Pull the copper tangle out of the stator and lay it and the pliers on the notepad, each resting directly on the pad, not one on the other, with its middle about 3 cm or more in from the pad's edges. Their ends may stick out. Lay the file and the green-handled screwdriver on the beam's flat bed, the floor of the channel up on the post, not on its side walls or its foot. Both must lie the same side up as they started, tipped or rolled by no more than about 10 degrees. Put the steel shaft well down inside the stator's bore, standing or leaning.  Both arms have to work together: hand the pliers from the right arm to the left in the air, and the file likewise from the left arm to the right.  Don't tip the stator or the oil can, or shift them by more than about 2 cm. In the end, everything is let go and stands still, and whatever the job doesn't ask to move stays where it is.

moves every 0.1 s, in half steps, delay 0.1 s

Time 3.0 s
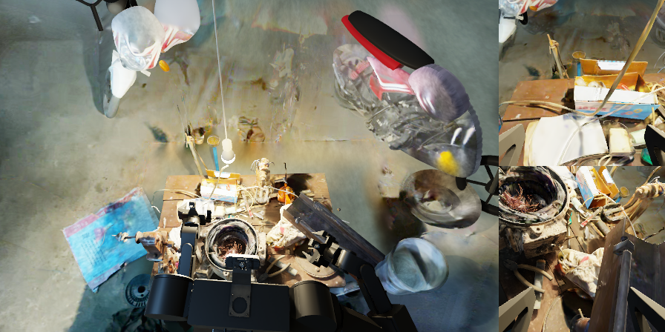C557 R552778337447564556542463583078e618763248 L435805392503538593600503496099e418816277

R484542471503488488500
R476550478499488488500
R475564486501484478500
R469552488499484486500
R472546498501486486500
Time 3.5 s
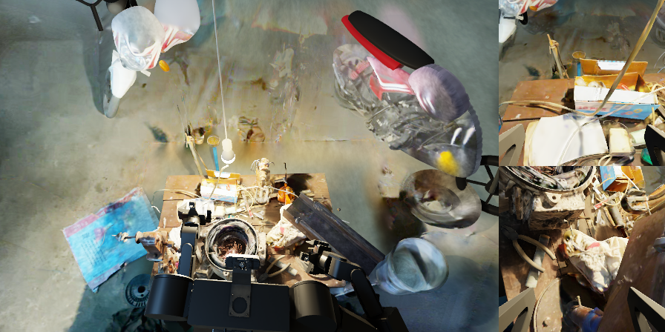C557 R548792332452572551525456586078e615769248 L435805392503538593600503496099e418816277

R476560502501484478500
R470552500499486486500
R474556504499488484500
R476566504499486478500
R472556504499486484500
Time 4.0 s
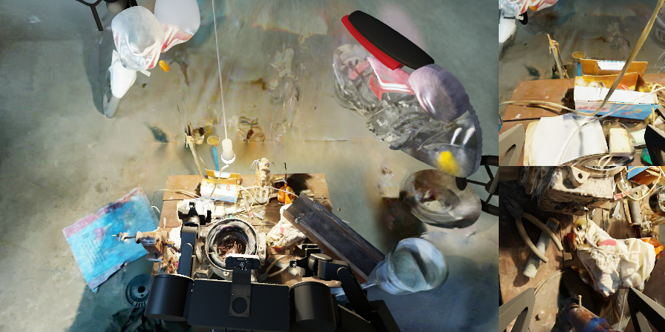C557 R544808333464581546501451587078e611778256 L435805392503538593600503496099e418816277

R472556504499486484500
R476566506499486480500
R472558504497488484500
R472558502497488484500
R476562504501486478500
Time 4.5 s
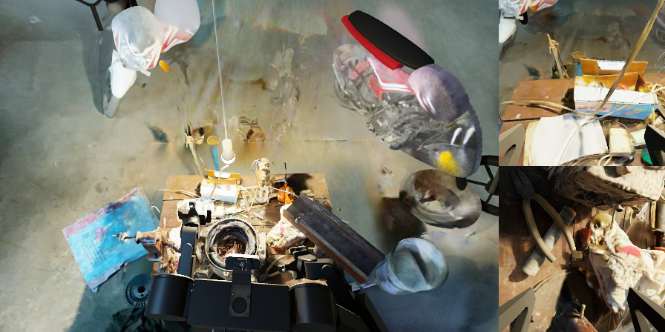C557 R541821334475587543483453586078e605787262 L435805392503538593600503496099e418816277

R470558502499486484500
R470550500497488488500e490514535
R480542501497490488500e498504536
R486536503499490488500
R492530501499494490500
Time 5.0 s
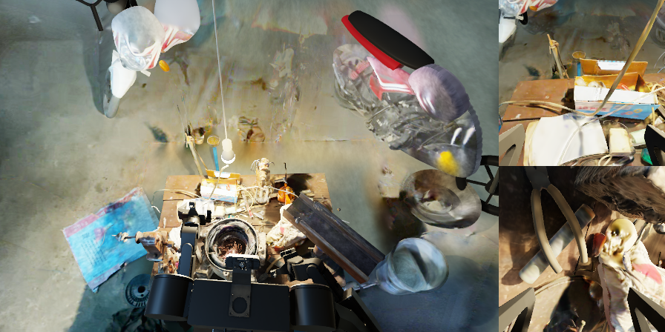C557 R537833334484590540468457584078e601792269 L435805392503538593600503496099e418816277

R488524501498494494500
R486516501
R488514505502498498500
R490516503502496496500e501500520
R486518499498496496500e500500524
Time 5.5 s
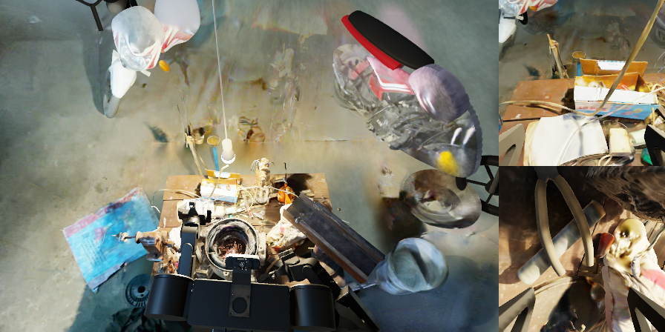C557 R535837334487591540463458583078e601792271 L435805392503538593600503496099e418816277

R490516503500496494500
R494514502
R494510500
R496504502
R496502502
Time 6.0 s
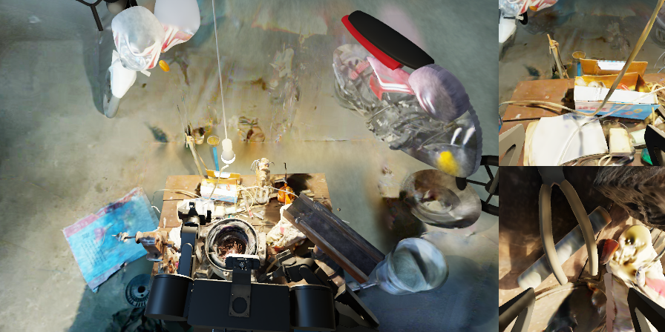C557 R535840334489591539461460583078e601793274 L435805392503538593600503496099e418816277

R496502502
R496502502
hold
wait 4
R496506502496496496500
R496514502494494494500
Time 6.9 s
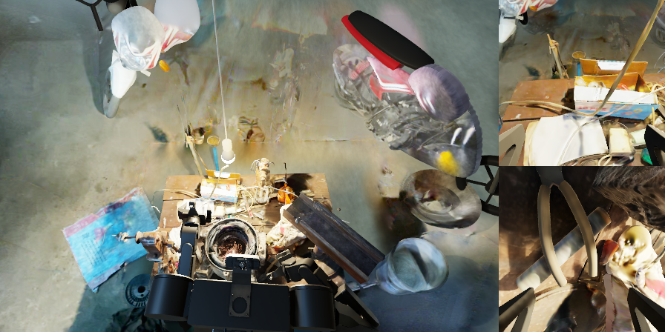C557 R535841335490592539459461583078e599794277 L435805392503538593600503496099e418816277

R490528507487492493500
R494542502481490487500
R488546507481492487500e484506563
R490542507483492489500e494496565
R504534504487492489500
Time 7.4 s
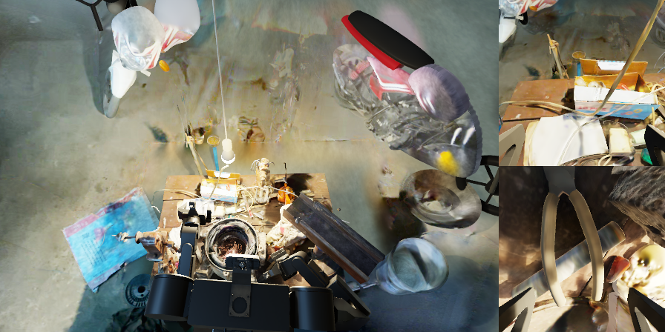C557 R531848336495596527450474583078e596796285 L435805392503538593600503496099e418816277

R506528502491498493500
R498526494492498497500
R494522498494496498500e506488532
R500514502e512482533
R510512501
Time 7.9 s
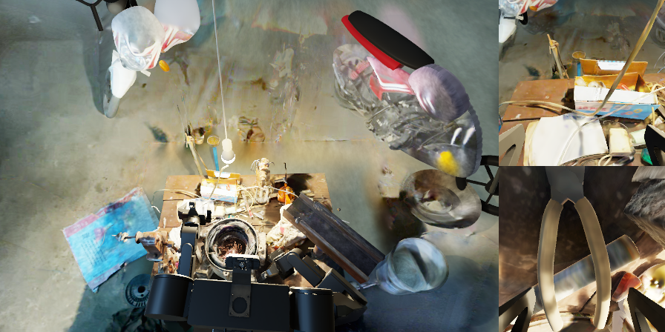C557 R530854337498597523447480582078e595795292 L435805392503538593600503496099e418816277

R514516495
R508516495
R508512497
R506510500e507490512
R506506500500500498492e507490512
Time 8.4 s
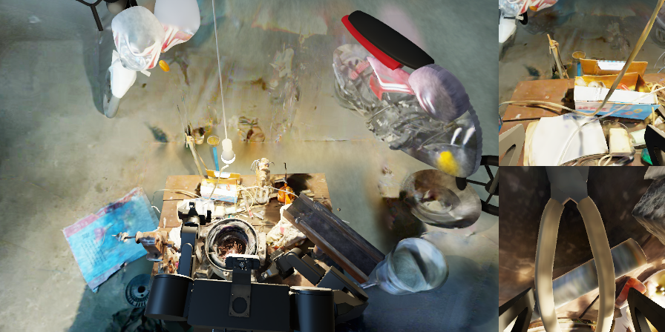C557 R530857337498598522447480583078e595794294 L435805392503538593600503496099e418816277

R512502499500500496492
R510500497498502498485
R506500496498502500485
R506500498498500500485
R508500497498500500485
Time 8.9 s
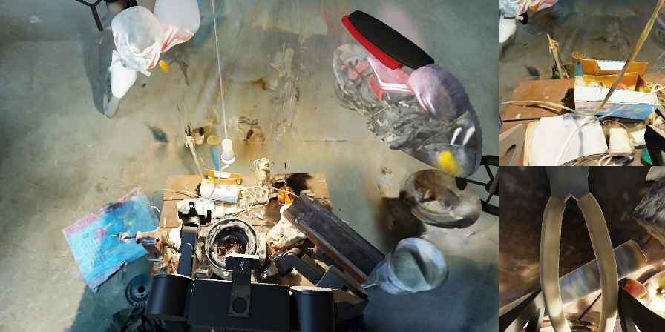C557 R531857337499598522447481582059e596793296 L435805392503538593600503496099e418816277

R508500499500502500492
R508500499500502498492
R506500498500500498492
hold
hold
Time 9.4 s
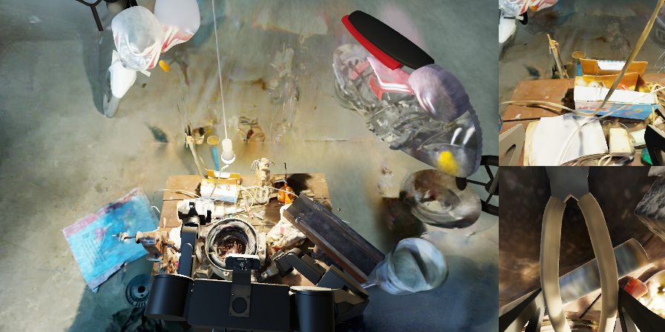C557 R531857337499598522447481583059e596793295 L435805392503538593600503496099e419816277

hold
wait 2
R502492500 L514500499504498502494
R504486498 L526500498506496504494
R506470494502504502490 L549500489510498503489
R501452488504506504490 L567498481516502505492
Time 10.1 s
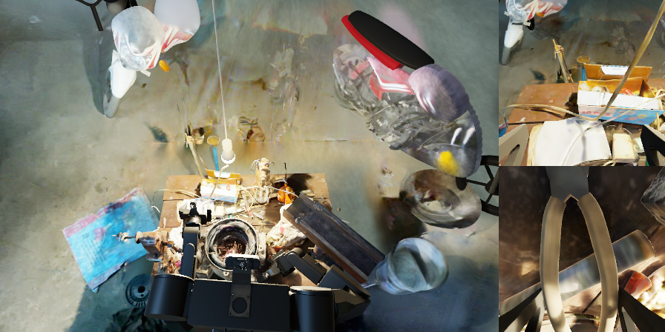C557 R535854337502597522449482584059e599791293 L440802393499528596600507499088e422816275

R498438476509508507490 L570500463516508503488
R502430472515510509490e534476464 L567508449514514503493
R498452476511506507490e527478478 L537514461506508504500
R504454474515498509490 L534508462508510501500
R506450464521500513490 L539494457516516503500e471490462
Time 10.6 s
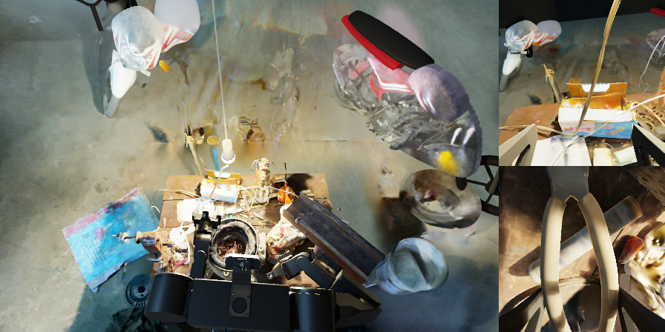C557 R538843334500595531456472585059e605786286 L450798388505513599599510494078e425816270

R509454457517498509490 L533506456508514503500e469490462
R508446467513492515490 L533504456510516505500
R499432484518486525490 L539492451518520503500
R499416492512480523490 L546494443516522505500
R490418495499476522490 L544498443517520507500
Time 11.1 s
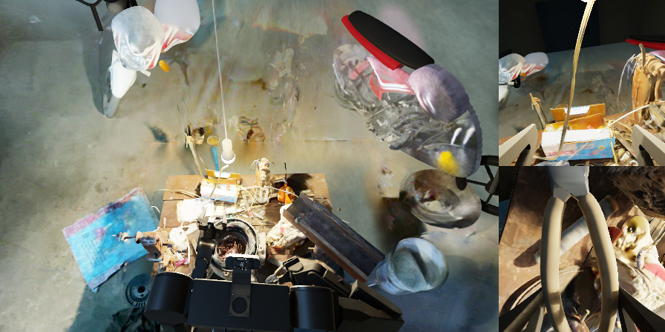C557 R542829325483591538453458578059e616772279 L461792378521494598597515480078e421815264

R475436512501484520490 L529502460510514505500
R478432528505484520490 L529504460508514503500
R477430518496478524490 L535498456514518503500
R485436521501484516490 L533504458508516503500
R486434529505486516490 L529504460508514505500
